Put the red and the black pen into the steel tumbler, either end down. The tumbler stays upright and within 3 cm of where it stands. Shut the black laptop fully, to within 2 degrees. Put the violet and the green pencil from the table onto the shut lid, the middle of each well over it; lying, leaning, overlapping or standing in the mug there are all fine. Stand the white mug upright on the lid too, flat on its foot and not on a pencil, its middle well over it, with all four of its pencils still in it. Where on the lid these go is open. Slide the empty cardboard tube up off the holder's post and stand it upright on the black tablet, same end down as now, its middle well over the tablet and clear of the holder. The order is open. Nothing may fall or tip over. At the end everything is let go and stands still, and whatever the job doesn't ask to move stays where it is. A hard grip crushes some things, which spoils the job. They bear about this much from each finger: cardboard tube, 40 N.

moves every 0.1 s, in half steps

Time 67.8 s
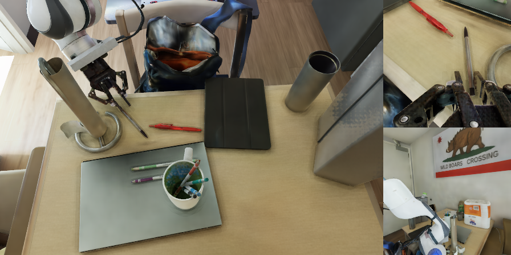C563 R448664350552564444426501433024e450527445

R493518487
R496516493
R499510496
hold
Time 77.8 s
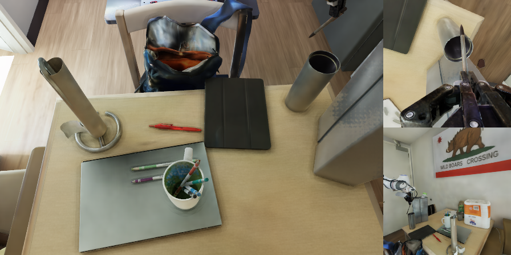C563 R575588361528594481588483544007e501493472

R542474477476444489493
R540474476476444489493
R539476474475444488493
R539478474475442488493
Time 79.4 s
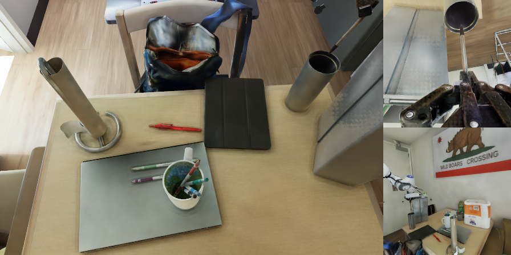C563 R585584355552585489523498597007e498497464

R516480488495490491493
R514480489495492491493
R513482491496492493493
R510486490497494494493
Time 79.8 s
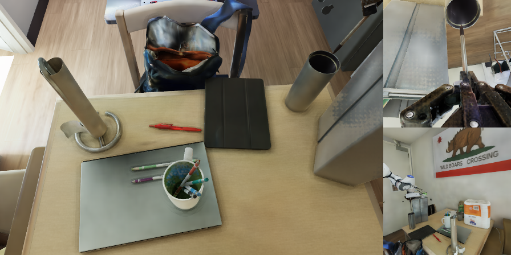C563 R586582355554583489520499598007e497497463

R506492492
R504496496
hold
hold
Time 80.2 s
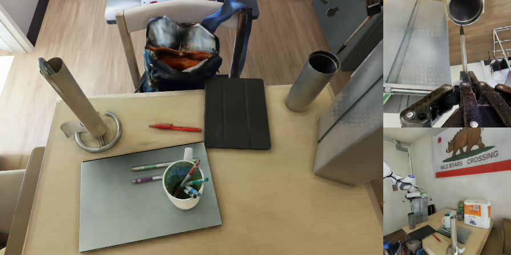C563 R587581354556583490519500598007e497498462

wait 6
R497530503
R496560504
R494586505
R493602501
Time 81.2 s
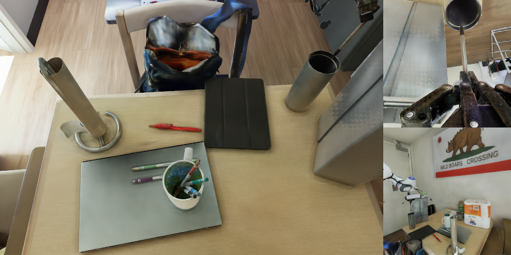C563 R587586355555583492518498598007e497499460

R494610500
R496606498
R497604497494504500493
R497602497494502500493
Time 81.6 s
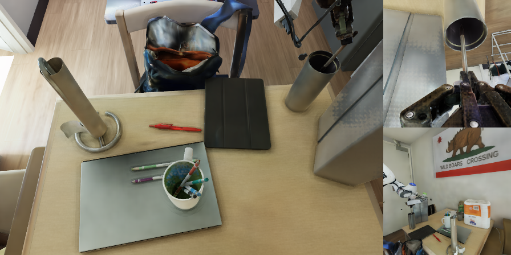C563 R586603355556583492518497598007e496503454

R500596497494502500493
R501572499494502500493
R503562497493502501493
R503552497494502503493
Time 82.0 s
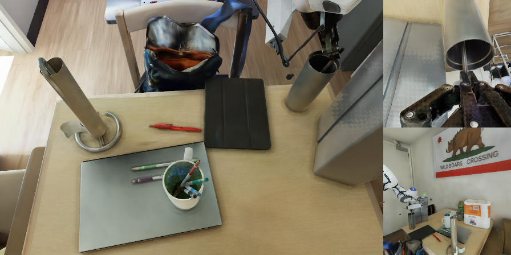C563 R585614355556582492518497598007e495507449

R501546499494502503493
R499544499494502503493
R497540497494502503493
R497536497493502504493
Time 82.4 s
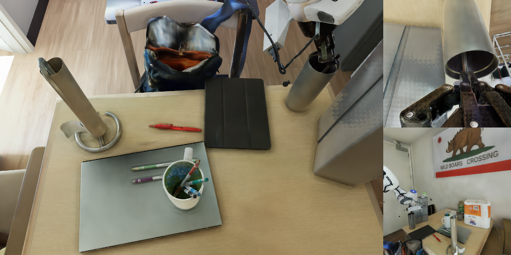C563 R586619355557582492519497598007e495509447

R496534498493502504493
R496532498493500504493
R496532498493500504493
R496530498493502504493
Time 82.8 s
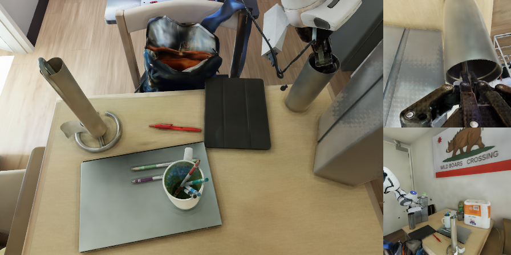C563 R586622355557582492519497598007e495511445

R496524498496502504493
R497518500496502504493
R496512498494500505514
R497510497493500504510
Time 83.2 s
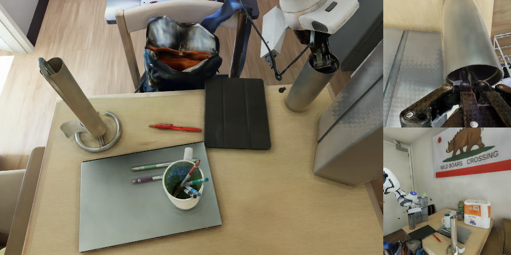C563 R586623355557582492519497598007e495511444

R497510497493500504509
R497510497494502505500
R497510500496502504500
R497508503
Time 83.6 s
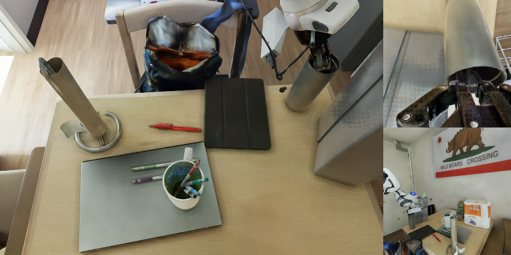C563 R586624355556582490519499598017e496512444

R497504503
R496500501
R494498500
R496496501
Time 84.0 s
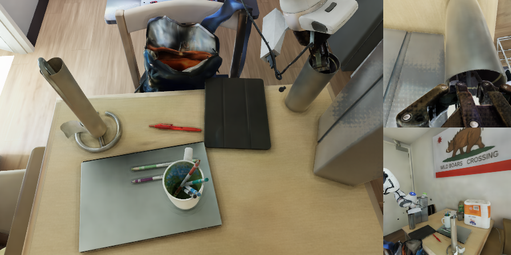C563 R585625355556582489519500598017e496512444

R499496501
R499496501
R499496501
R499496501
R499496501
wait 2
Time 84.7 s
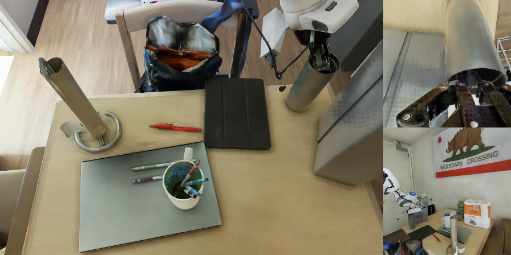C563 R585625354556582489519500598017e496511445

hold
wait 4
R499454501
R499406501
R473404495504498516518
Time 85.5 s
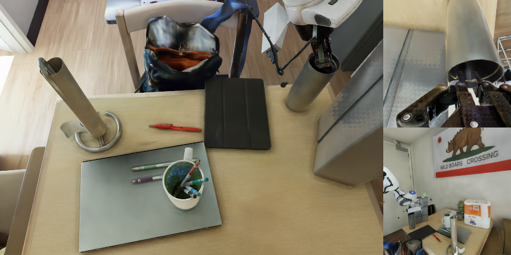C563 R585622354555583489520500598017e496510446

R447416490506498530518
R426464482507498537514
R419506475507500537500
R420538471507500534500
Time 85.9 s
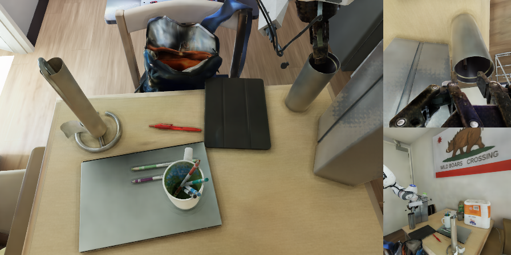C563 R573612353540591492519501598035e498503454

R444544476506498524500
R447546473506498524500
R447548467505498526500
R440554463506498530500
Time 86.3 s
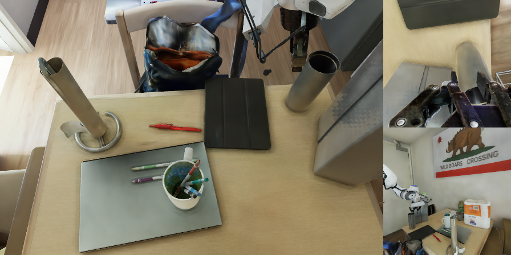C563 R561617351527596494519501598035e499504453

R457546466505498523500
R454548463506498521500
R449552463506496524500
R438556460508496529500
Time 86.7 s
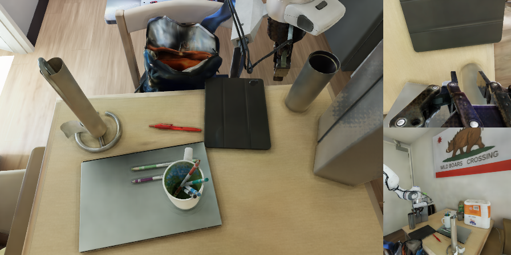C563 R551622349515599496518501598035e499507450

R454550463506498524500
R453552462506498524500
R450554462506498527500
R439558458506496530500
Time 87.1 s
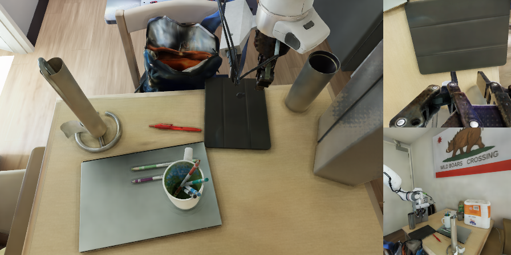C563 R541627346502600499518501598035e501510447

R454552463503498524500
R453554462503498524500
R446556463506498527500
R435560460508496531500
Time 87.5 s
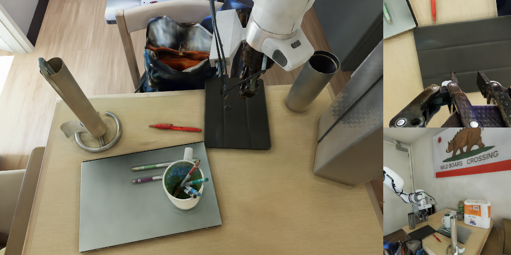C563 R530632343489599501517500599035e502514443

R453552462505496526500
R452556460505498526500
R446558460505498528500
R436560458505498531500
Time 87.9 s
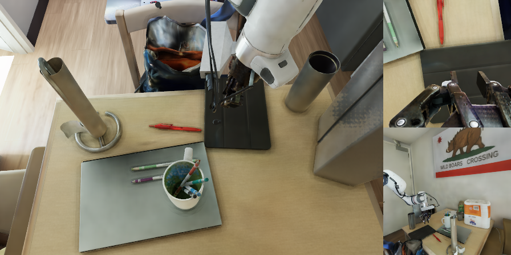C563 R521637340479598503517500599035e503518440

R452554463505496526500
R450558462505496526500
R445558461505496528500
R439560461505496531500
